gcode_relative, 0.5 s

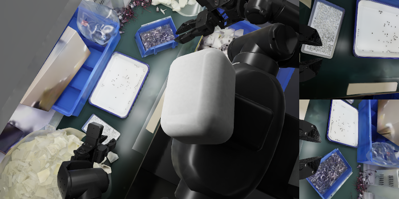R 235 -342 204, 60 31 -74, 22 -95 -22, 32. L 312 168 88, -5 -41 -91, -99 -10 10, 27. Camera 151 97 1052, 8 -17 -98, -90 -44 0

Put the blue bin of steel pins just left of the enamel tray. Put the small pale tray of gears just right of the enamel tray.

T1 G91 G1 X13.5 Y1.8 Z-20.2 A-8.6 B12.7 C11.7 S32.0
T2 G91 G1 X-9.7 Y5.0 Z-10.1 A-16.5 B-5.7 C-11.4 S25.8
